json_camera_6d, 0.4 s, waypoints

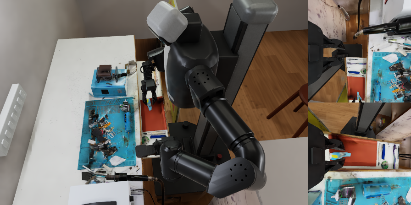R -27 7 1407, 5 81 59, -99 13 -10, 32. L 52 273 1082, -1 44 90, -10 -90 43, 21. Camera 1107, 0 -61 -79
{"right": {"position": [-0.027, 0.007, 1.407], "rotation": [0.160, 0.574, -0.803, -0.986, 0.133, -0.101], "gripper": 0.032}, "left": {"position": [0.052, 0.273, 1.082], "rotation": [-0.995, 0.082, -0.055, -0.098, -0.896, 0.434], "gripper": 0.021}}

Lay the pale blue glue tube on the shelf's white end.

{"right": {"position": [-0.026, 0.014, 1.410], "rotation": [0.181, 0.575, -0.798, -0.982, 0.148, -0.116], "gripper": 0.032}, "left": {"position": [0.052, 0.273, 1.082], "rotation": [-0.995, 0.082, -0.053, -0.097, -0.896, 0.434], "gripper": 0.021}}
